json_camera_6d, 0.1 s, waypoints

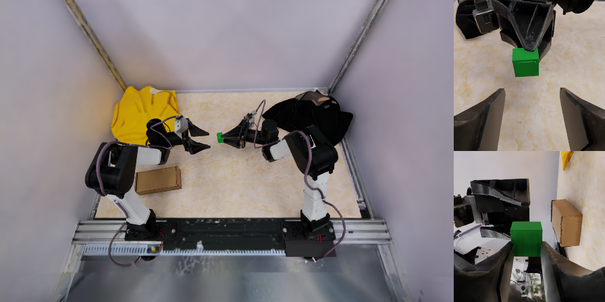R -9 -57 849, -96 -21 18, 4 53 85, 30. L -85 -48 835, 99 -13 4, 13 85 -51, 60. Camera 855, -3 -49 -87
{"right": {"position": [-0.009, -0.057, 0.849], "rotation": [0.275, -0.822, 0.499, 0.043, 0.529, 0.848], "gripper": 0.030}, "left": {"position": [-0.085, -0.048, 0.835], "rotation": [-0.028, -0.508, -0.861, 0.134, 0.851, -0.507], "gripper": 0.060}}

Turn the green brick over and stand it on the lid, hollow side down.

{"right": {"position": [-0.009, -0.063, 0.841], "rotation": [0.282, -0.832, 0.477, 0.026, 0.504, 0.863], "gripper": 0.020}, "left": {"position": [-0.085, -0.048, 0.835], "rotation": [-0.026, -0.507, -0.862, 0.138, 0.852, -0.505], "gripper": 0.060}}
